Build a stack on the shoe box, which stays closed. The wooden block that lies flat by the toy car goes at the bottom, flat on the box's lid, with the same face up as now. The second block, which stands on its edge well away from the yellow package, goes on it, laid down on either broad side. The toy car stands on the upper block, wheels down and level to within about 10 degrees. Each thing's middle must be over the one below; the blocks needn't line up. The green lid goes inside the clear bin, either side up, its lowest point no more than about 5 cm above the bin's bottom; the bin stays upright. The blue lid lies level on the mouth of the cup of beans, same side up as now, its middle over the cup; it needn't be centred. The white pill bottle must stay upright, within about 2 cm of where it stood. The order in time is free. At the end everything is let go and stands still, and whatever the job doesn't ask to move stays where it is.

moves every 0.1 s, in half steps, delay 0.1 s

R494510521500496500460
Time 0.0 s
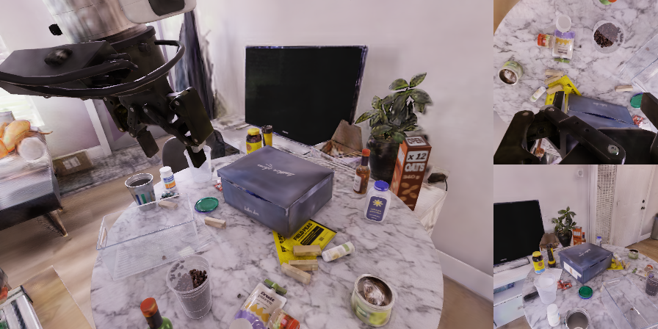C528 R471542328512598519412501548088e365466248

R488520541497492501460
R482530567497486501460
R479538586496484500460
R476542596497484501460
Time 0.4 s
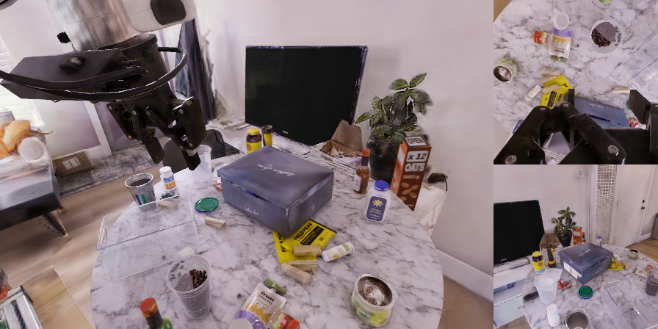C528 R469545334511598517410503542056e368464249

R475544597496486503465
R477542598496486503475
R478542596496486503484
R485530578498490504494
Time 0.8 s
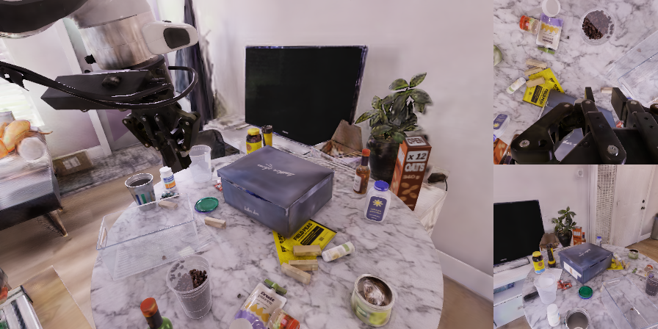C528 R465551345510598516406504535024e375460253

R485528578498490504500
R487526583496490503500
R484528593497488501500
R488524581497490501500
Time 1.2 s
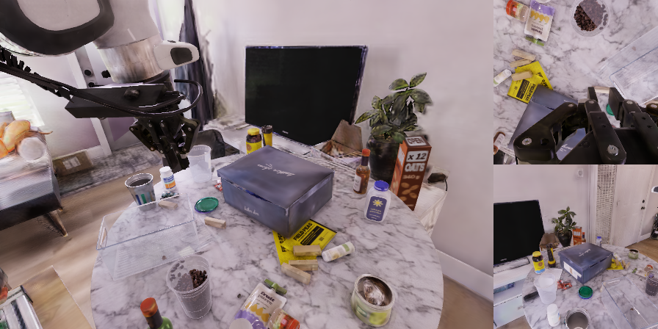C528 R461557357508599515404504527021e382456260

R489526584496490503500
R489528588496488503500
R486530598496486503500
R489526584498490504500
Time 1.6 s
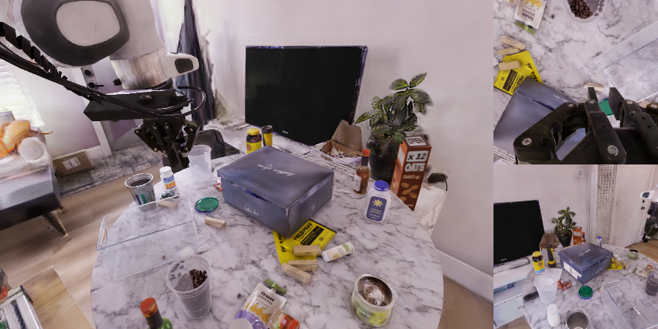C528 R458562367507599513402505520021e389453269

R488530586498488504500
R489530588496488503500
R485534596496486503500
R489528584496488503500
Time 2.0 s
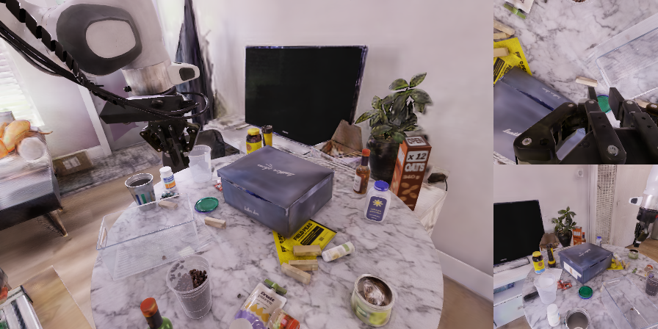C528 R456566376506599512401504514021e394451278

R488534586498486504500
R489538588498486504500
R486542594496482503500
R490536582496486503500
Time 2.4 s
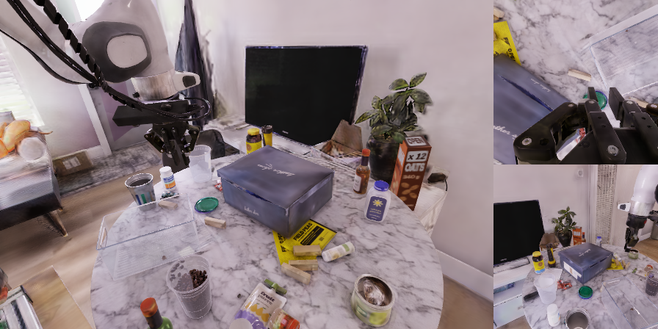C528 R453572387505599510400504508021e398451289

R490542582496484503500
R491546585498484504500
R488552590498482504500
R490544578499484502500
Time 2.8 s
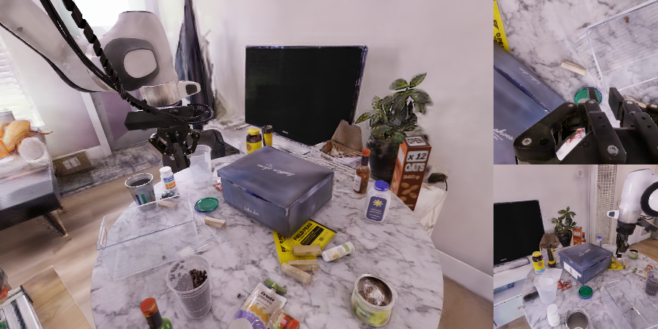C528 R450579397504600508400504500021e402453301

R490550578499484502500
R490556578498484504500
R488562581498482504500
R491552571498484504500
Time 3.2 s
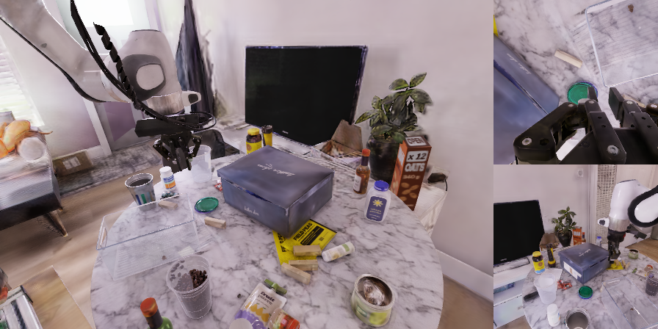C528 R448587406503600506400503492021e405456312

R491558571498484504500
R491564571498484504500
R491570576499482502500
R491560567499486502500
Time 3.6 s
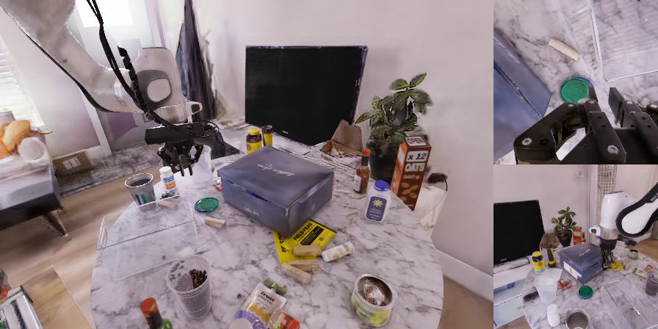C528 R446596413502600504401503485021e408461323

R492566565499484502500
R492570563499484502500
R493576566497482501500
R495564558499484502500
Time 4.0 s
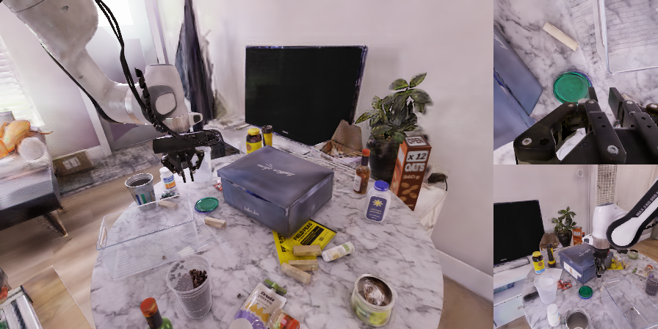C528 R443606420501600502402502478021e411468332

R497570559497484501500
R498574557497482501500
R499574555497482501500
R501558547500484500500
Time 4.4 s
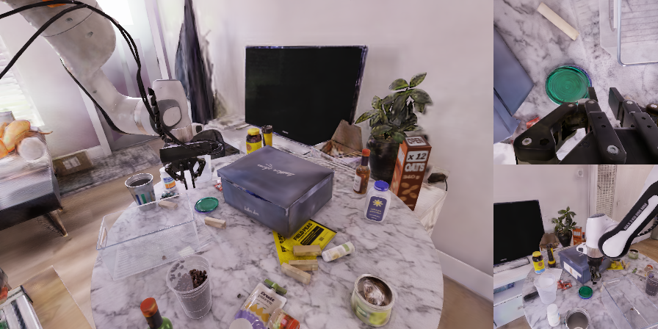C528 R442617425500600500404500471021e413475340

R504554540501488498500
R505546534501490498500
R505540530501492498500
R505530525501492498500
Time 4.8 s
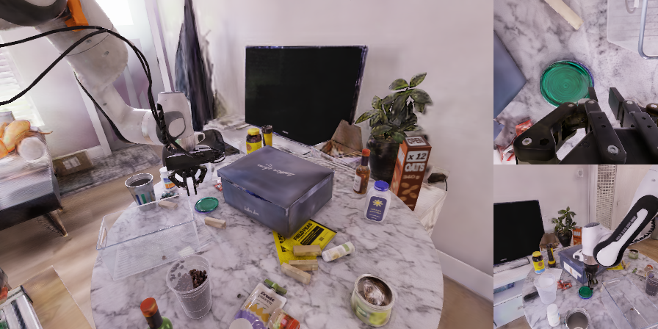C528 R441625428499600499405499468021e414481346

R506526523501494498500
R505522521501494498500
R506518519
R506514519
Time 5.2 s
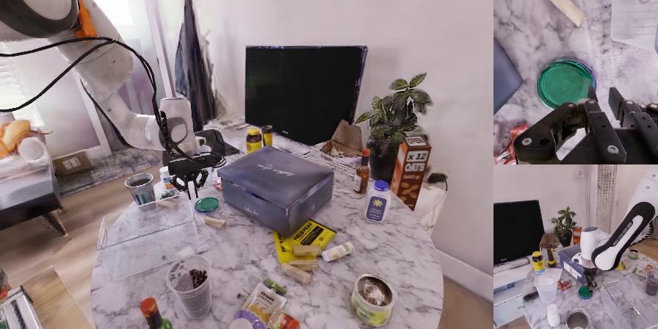C528 R441629429499600499405499467021e415484348

R505514516
R505516516
R505514516
R505512516
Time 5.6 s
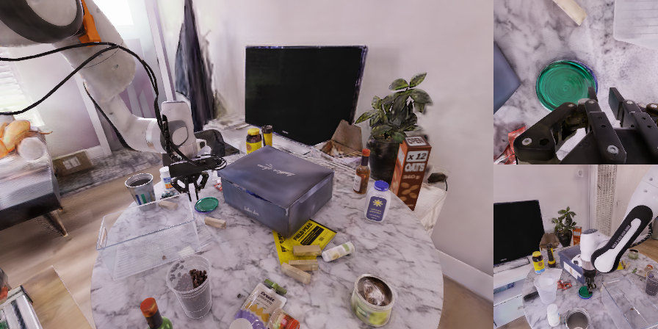C528 R441631429499600499406499467021e415485349

R505508516
R505502516
R506500514
R506498514
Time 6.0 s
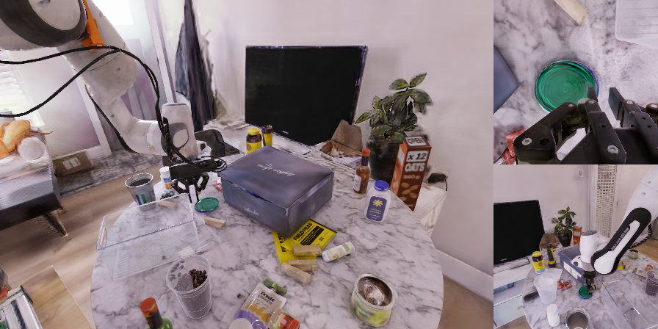C528 R441632430499600499406499467021e415487350

R504498513
R504500511
R503500508
R500502504
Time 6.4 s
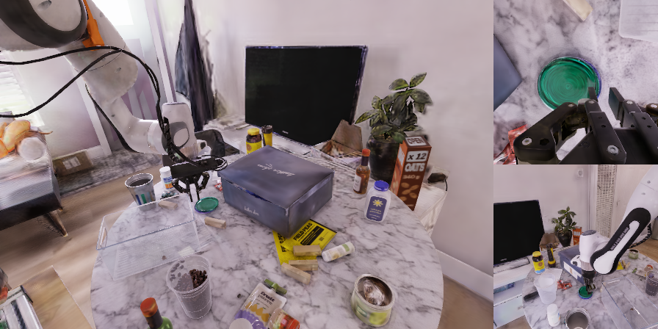C528 R442632431500600499406500466021e415487350

R501500503
R500500500
hold
hold
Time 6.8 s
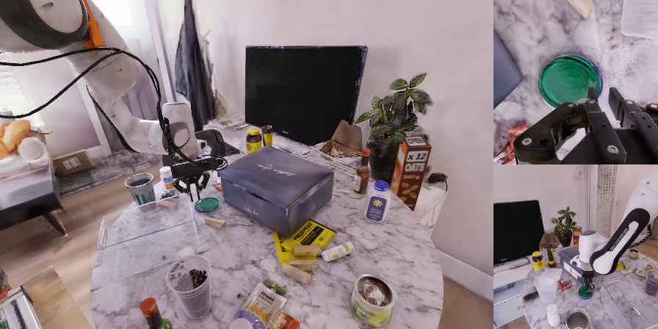C528 R442632431500600500406500465021e415487350

R498506499
R499510502
R499514502
R498518504
R498520504
R498518504
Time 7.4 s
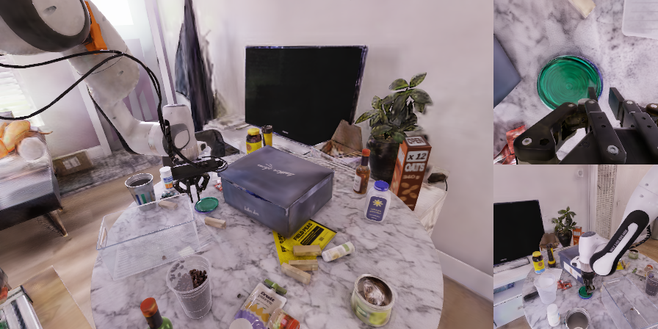C528 R441634431500600499406500465021e416489351

R498518504
R500520504
R500518504
R499518502
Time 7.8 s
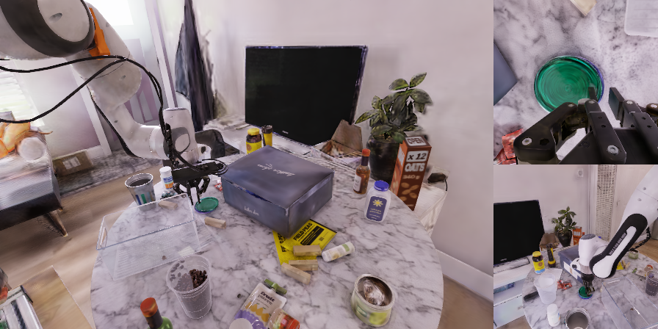C528 R441637432500600499406500465021e416490352

R497518501
R498516499
R498514499
R499512497
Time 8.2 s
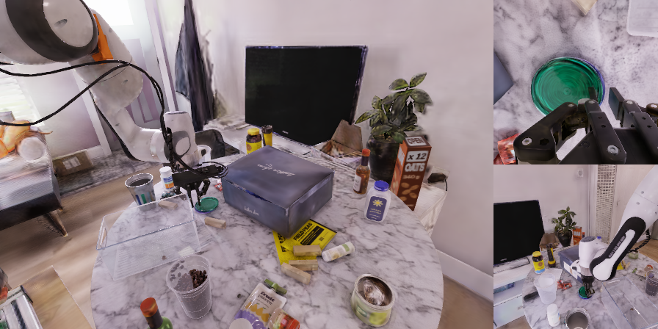C528 R441640431500600499406500465021e416492353

R500512500
R500510500
R500510500
R500510500
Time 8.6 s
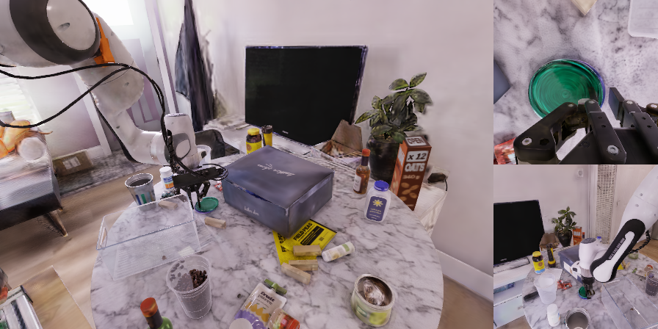C528 R441641431500600499406500465021e416493354

R502510501
R502510501
R502514501
R500516500
R500520500
R500500500
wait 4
R500500500500500500478
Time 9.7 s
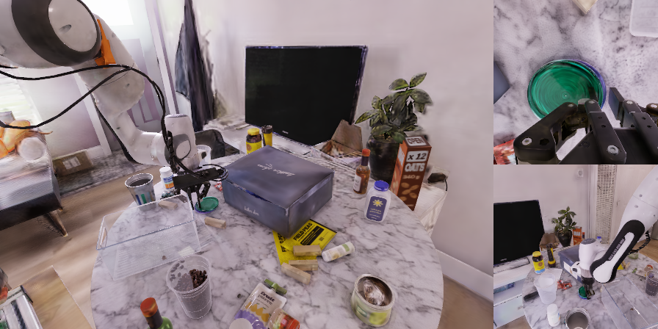C528 R441642431500600500406500465021e416493354

R500500500500500500478
R499502497500500500481
R499502497500500500491
hold
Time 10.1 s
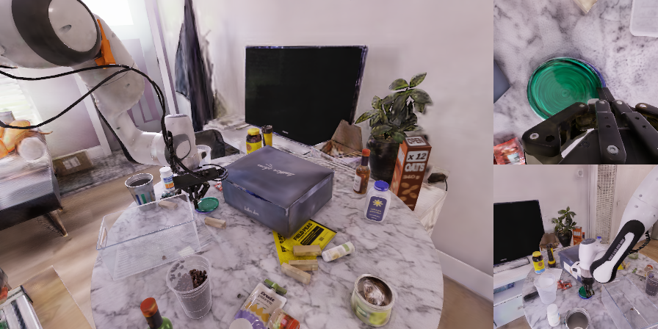C528 R441642431500600500407500464003e416493354

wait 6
R493490487
R489480478
R486456475
R483432471
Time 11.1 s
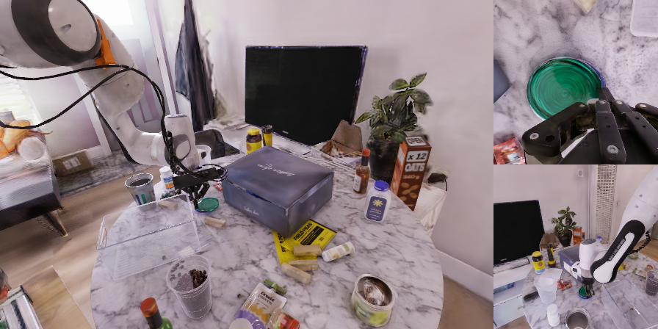C528 R441641431500600500407500464002e416492353

R486396475
R491366478
R491338473
R489322465
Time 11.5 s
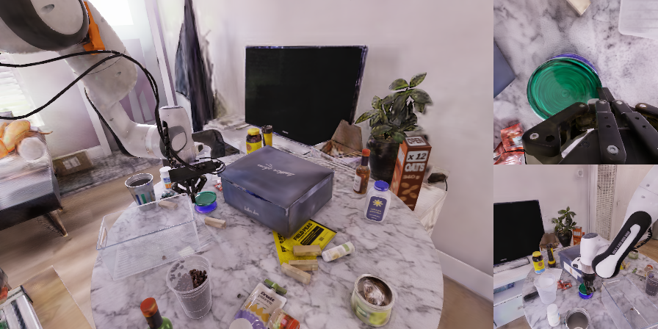C528 R440629431501600502407501464002e414485348

R488360462
R481362450
R476362441
R462362416495500502497
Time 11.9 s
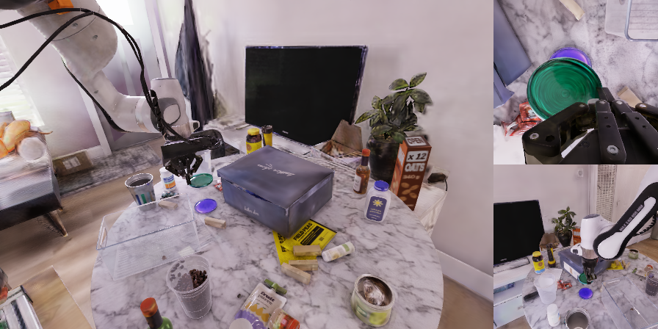C528 R439610429501600501407501464002e411473338

R451358397
R458392407
R455426399
R452454395
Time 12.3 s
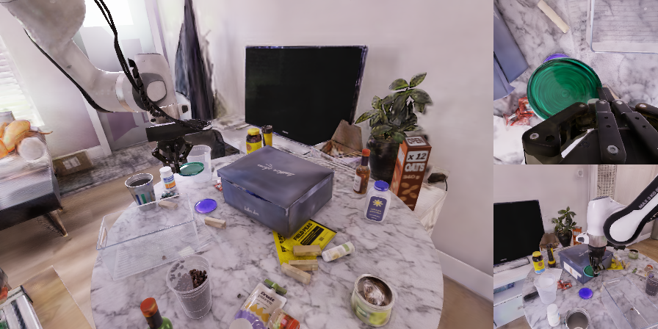C528 R434595421500600501407501463002e407463327

R449472389
R458476411
R457480413
R455484412
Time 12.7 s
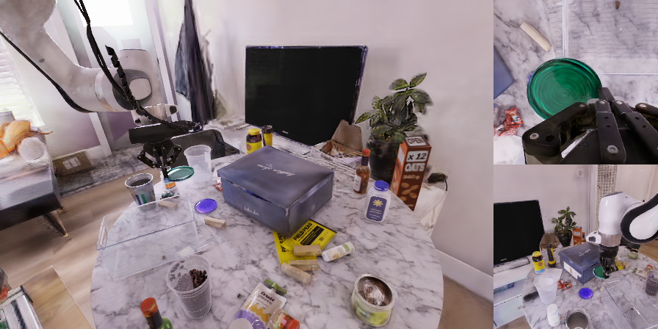C528 R429594410500600499407499463002e404458319

R451490403
R458490418
R458496418503500499497
R461502422
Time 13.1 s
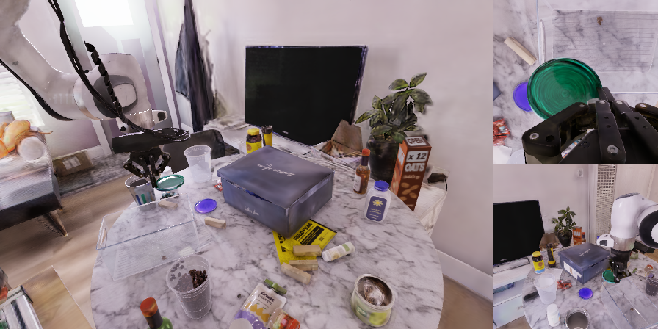C528 R423596398500600498407499462002e401455311

R460508424
R467504441
R473504451
R478504460
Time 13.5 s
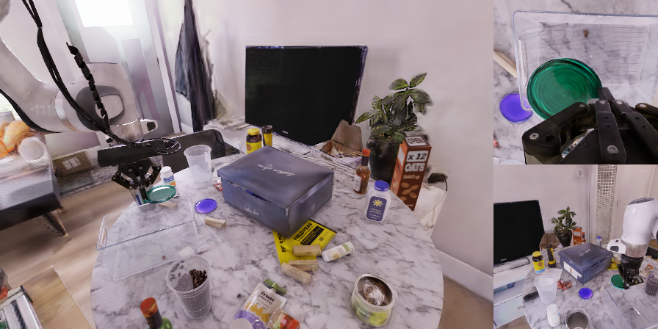C528 R418599389500600498408499462002e400454308

R481506463
R483502471
R487500478
R488500483
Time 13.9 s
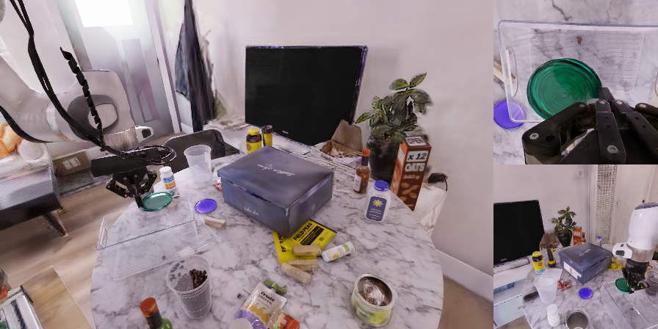C528 R417602385500600498408499462002e399454307

R490500484
R491500487
R492502489
R493504492
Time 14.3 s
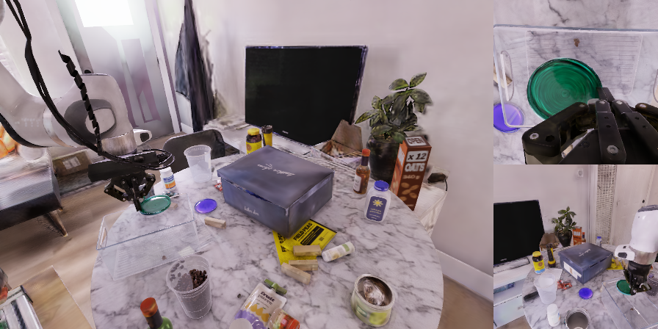C528 R416604384500600499408499462002e399454307

R494504495
R495506497
R495504497
R496502498
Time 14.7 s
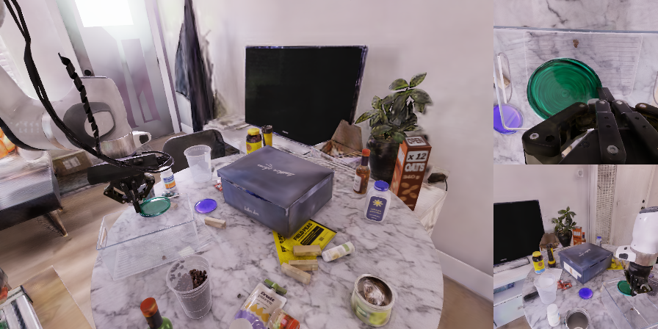C528 R416605383500600499408500462002e399454307

R496498498
R496496498
R496496498
R496496498
R496496498
